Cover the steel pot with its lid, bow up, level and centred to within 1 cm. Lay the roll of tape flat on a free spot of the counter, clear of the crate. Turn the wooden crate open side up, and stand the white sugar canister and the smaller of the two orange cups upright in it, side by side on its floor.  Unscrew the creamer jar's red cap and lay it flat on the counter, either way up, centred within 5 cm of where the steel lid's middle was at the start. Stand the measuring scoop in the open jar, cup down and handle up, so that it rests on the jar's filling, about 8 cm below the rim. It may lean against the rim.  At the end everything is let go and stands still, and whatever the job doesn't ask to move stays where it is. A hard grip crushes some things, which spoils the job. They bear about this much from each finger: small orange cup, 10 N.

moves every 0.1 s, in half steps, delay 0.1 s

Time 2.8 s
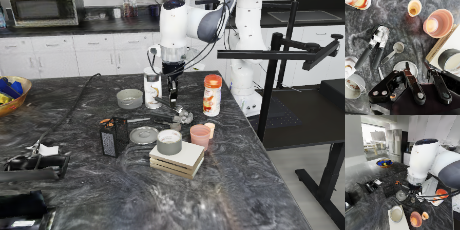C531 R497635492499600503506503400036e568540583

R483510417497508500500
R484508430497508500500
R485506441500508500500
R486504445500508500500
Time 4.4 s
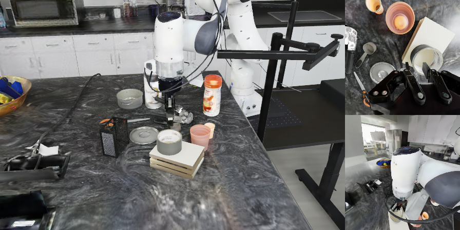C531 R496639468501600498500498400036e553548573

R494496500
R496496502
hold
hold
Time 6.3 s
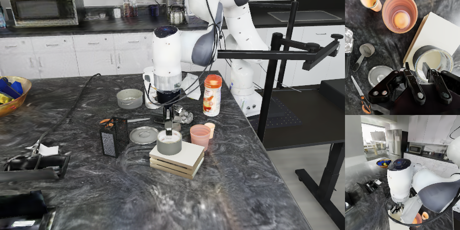C531 R495649468502600502498502400036e548552569

R499520501
R499514501
R497510500
R497506500
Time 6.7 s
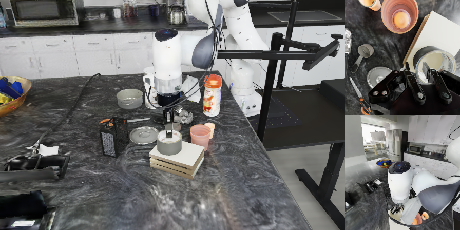C531 R495651469502600502498502400036e548552569

R497506500
R500506503
R502502504
R502498507
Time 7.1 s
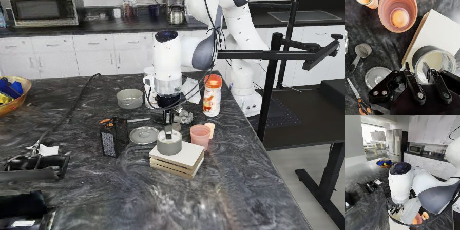C531 R494652468501600500498500400036e548552569

R502494507
R500492506
R502494504
hold
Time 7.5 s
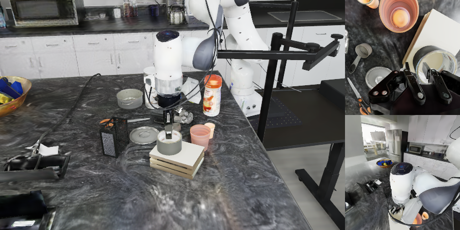C531 R494652468500600500498500400036e549551570

hold
hold
hold
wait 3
R500500497500500500464
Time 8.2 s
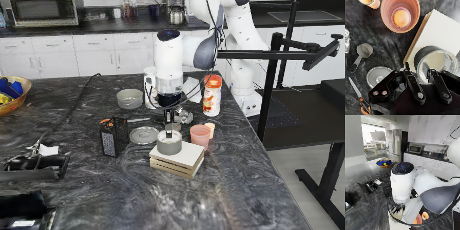C531 R495652469500600500498500400036e549551570

R500500497500500500464
R500500497500500500466
R500500497500500500477
R500500497500500500487
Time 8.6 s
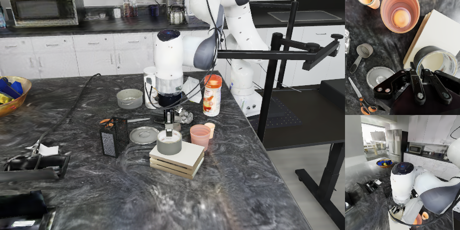C531 R495652469500600500498500400011e549551570

R500500497500500500493
R500500497500500500493
R500500497500500500493
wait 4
R486456503
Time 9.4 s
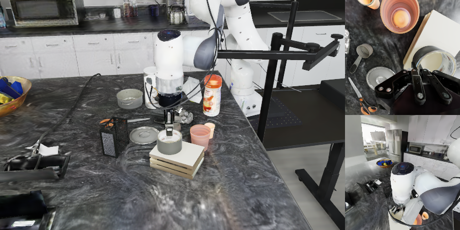C531 R495652469500600500498500400008e549551570

R472412509500502500493
R448378522501506499493
R431358537501508499493
R418360546501510496493
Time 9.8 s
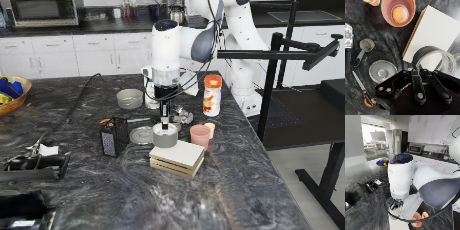C531 R490642469498600500495500400008e550550571

R411370550500508492493
R415402546498506490493
R420428540498504490493
R426450534498504490493
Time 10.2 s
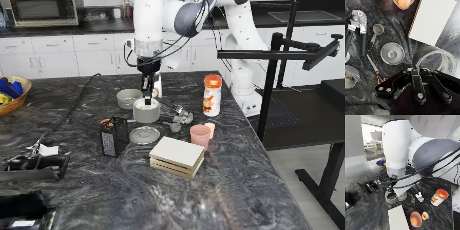C531 R475623476495600501487500401008e549550572

R448472519498500487493
R445484520498500487493
R435488524498500490493
R421488530498500490493
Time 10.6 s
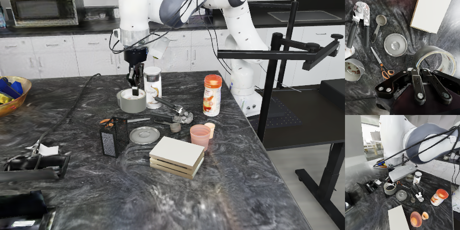C531 R465618481496600501483500401008e545553572

R436490527498498490493
R431494528498498493493
R426496528498500493493
R417498534500500494493
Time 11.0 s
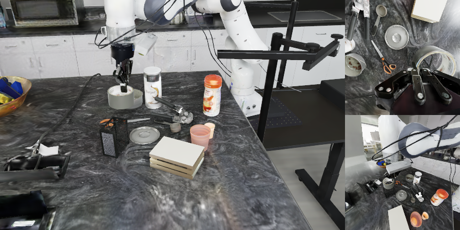C531 R455617485498600500480500402008e540557571

R431498528500498494493
R427506530500498494493
R423512531500500494493
R413516536500502494493
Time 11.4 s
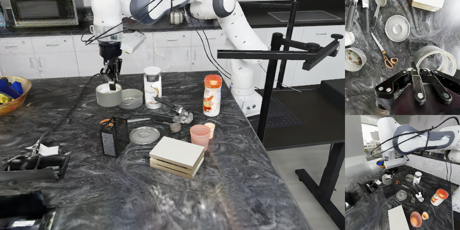C531 R445617489498600500476500403008e534563569

R430514530
R437534525498500496493
R442552522500500497493
R443566525500502497493
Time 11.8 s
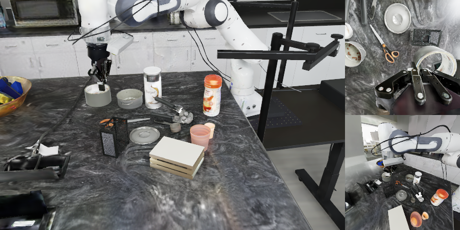C531 R435621493499600500472500404008e528571566

R452552521
R462562514499500499493
R472570509497502500493
R478584509497502500493
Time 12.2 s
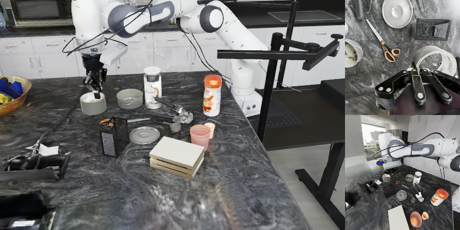C531 R429630495500600501470501405008e524576566

R486570512
R495576514500504497493
R500580514500506497493
R502588513499508499493
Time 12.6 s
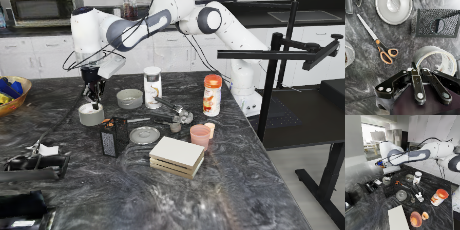C531 R427641495499600501469501405008e523578566

R503572511499506499493
R505570513
R505562513
R505558513499504499493
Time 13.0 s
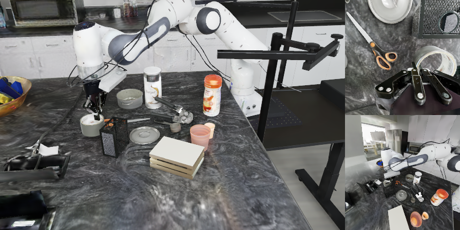C531 R426653495499600501466501406008e522578567

R503554514
R502546513
R502538513
R502530510
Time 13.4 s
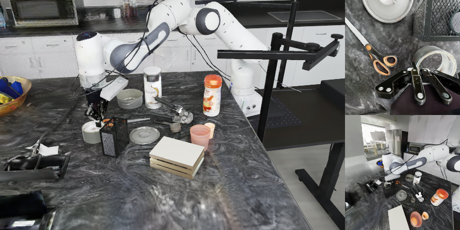C531 R427660496499600501465501406008e522578567

R502520510
R502518510
R499520510
R499522510
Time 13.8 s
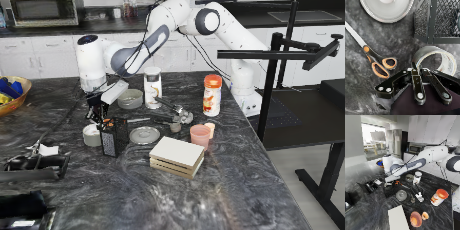C531 R427663496499600501465501406008e522579567

R499526510
R499520510
R499514510
R499508510
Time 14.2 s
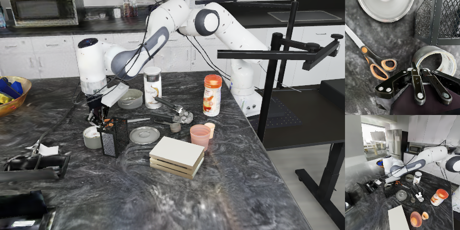C531 R427666496500600501465501406008e521579567

R499504510
R499504510
R500504508
R502502507
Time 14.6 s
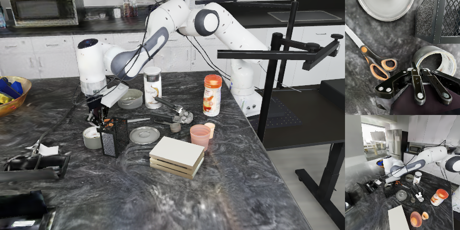C531 R427667496499600501465501407008e521579567

R506500503
R506500503
R507500501
R507500501
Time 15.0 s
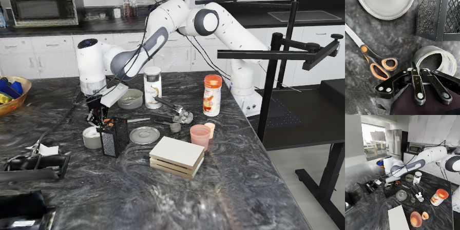C531 R426667497499600500464500407008e521579568

R507500501
R507500501
R504500501
hold
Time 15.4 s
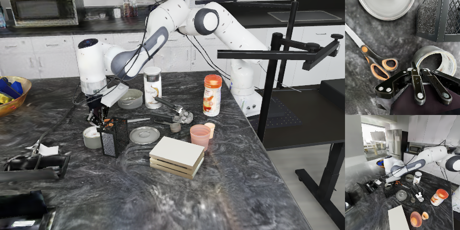C531 R427667497500600500464500407008e521579568

hold
hold
R503500500501500499529
R503500500501500499529
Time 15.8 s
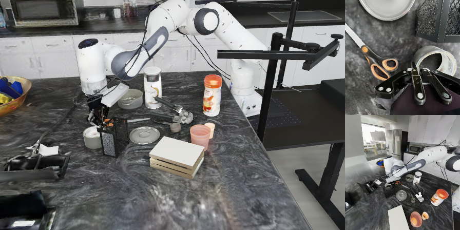C531 R427667497500600500464500407008e521579568

R503500500501500499528
R500496500500500500519
R497494500500502500509
R497494500
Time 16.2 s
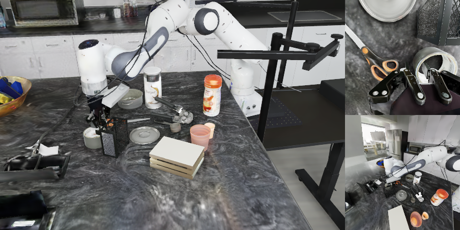C531 R427667497500600500465500406036e521579568

R497494500
R497494500
R497496500
R497498500
hold
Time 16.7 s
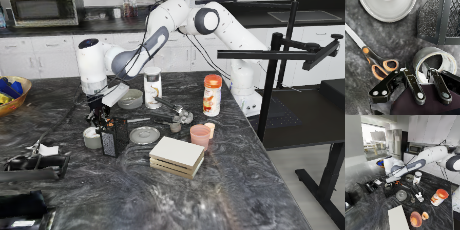C531 R427667497500600501464501407036e521578568

hold
R497470497
R497442497
R508402500494498500500
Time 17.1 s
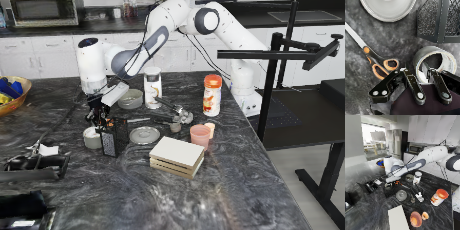C531 R427665497500600501464501407036e522578569

R521372498490498499500
R545360502480496498500
R564360511472494498500
R592380514465490499500
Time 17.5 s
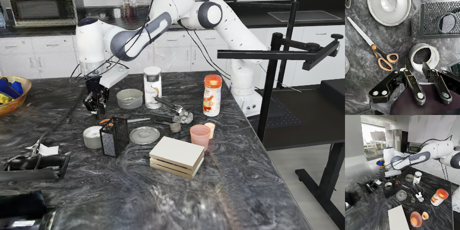C531 R429647496500600495462495408036e526571572

R615402516460490504500
R623442510463490506500
R627478509468492511500
R625500506472494512500
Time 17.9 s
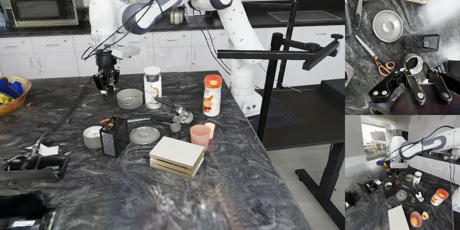C531 R441629494501597475465477409036e537555581

R591514512482496510500
R582518512480498512495
R581518505479498513495
R588520498475498515500
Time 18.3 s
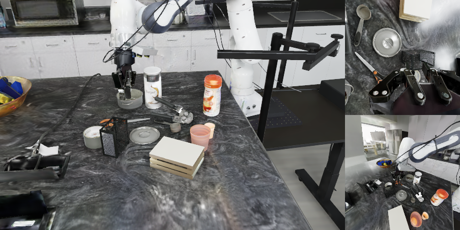C531 R456629492500593463467465412033e551545586

R567516506482498513500
R568516504482498516500
R568516501479500519500
R576520496475500520500
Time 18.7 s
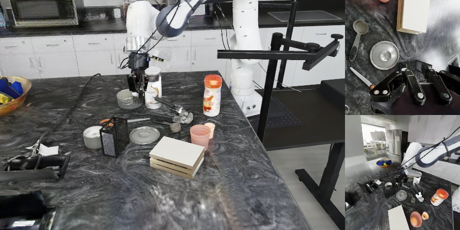C531 R468632489498588453469455416031e561541587

R558518503483500517500
R558522503483502517500
R558524497481502520500
R568530487476502522500
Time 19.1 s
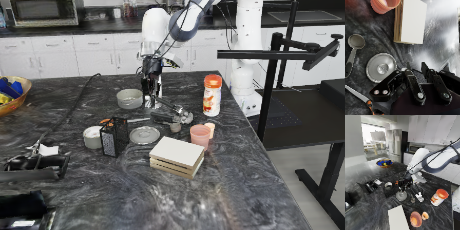C531 R478635485495582443471444422031e569538587

R549526498485502519500
R549532498485502522500
R547534492482504522500
R549540486481504523500
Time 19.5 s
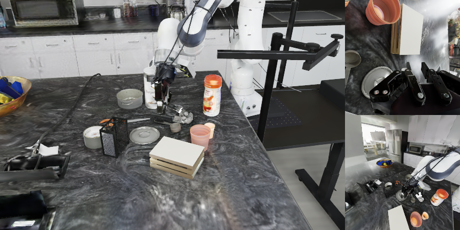C531 R489639481491574433474433430031e574538587

R538538495488504521500
R530538498490502519500
R520536497492502517500
R514536497493504516500
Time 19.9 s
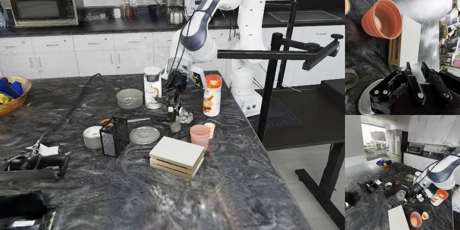C531 R497643477486565425478424438031e576538585

R511538500497504514500
R510536501499504513500
R506532503500502511500
R503528503502502510500
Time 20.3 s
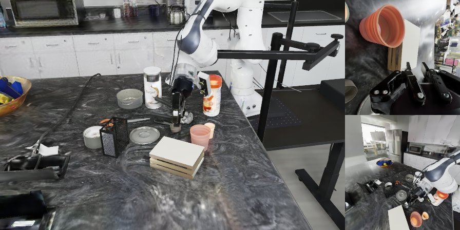C531 R500646475482559421481420444031e574538585

R503526503503502508500
R504526501502502507500
R506526500502502507500
R503522503502502507500
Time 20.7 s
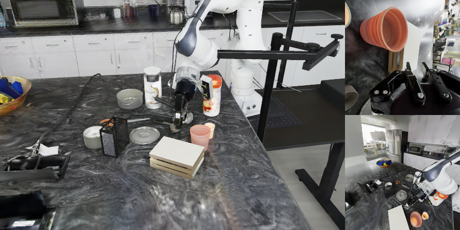C531 R502648474480557420483418446031e573538584

R499518504503502506500
R496516504504502504500
R496514504504500504500
R496512504506500503500
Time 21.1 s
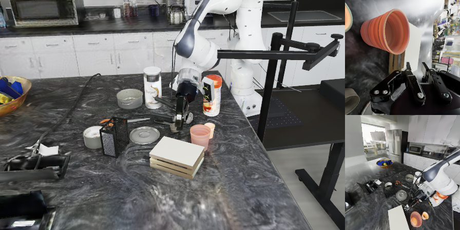C531 R503649473479556420483417446031e572539584

R496512504506500503500
R494512506
R494510506
R496506504
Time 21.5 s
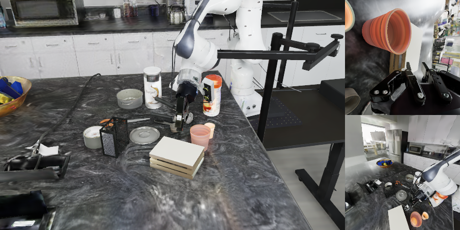C531 R503650474479557420485418446031e572539584

R496504502
hold
hold
hold
